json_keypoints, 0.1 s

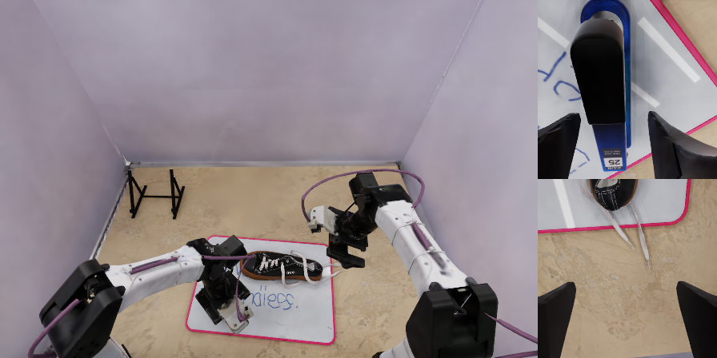R 293 -236 163, 5 36 -93, 99 -14 0, 89. L 198 101 42, -20 -16 -97, -68 74 2, 60. Camera -60 -42 876, 65 1 -76, 1 -100 -1
{"right": {"points": [286.7, -280.1, 274.7, 239.1, -228.6, 163.1, 347.0, -244.1, 163.2]}, "left": {"points": [222.2, 120.6, 157.4, 170.8, 130.4, 42.3, 224.9, 71.6, 40.8]}}

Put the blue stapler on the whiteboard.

{"right": {"points": [286.6, -280.0, 274.7, 239.0, -228.4, 163.2, 346.9, -243.9, 163.2]}, "left": {"points": [232.1, 129.8, 203.1, 181.9, 140.2, 87.4, 235.8, 80.7, 86.6]}}
